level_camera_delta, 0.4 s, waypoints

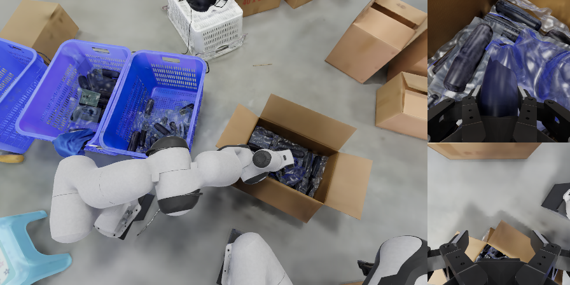R 474 647 -142, 2 100 -1, -99 2 -12, 85. L 354 990 232, 52 84 14, 19 4 -98, 46. Camera 1134, 0 94 33, 100 0 0

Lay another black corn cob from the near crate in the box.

R500500500500500500500 L501510499500500500460
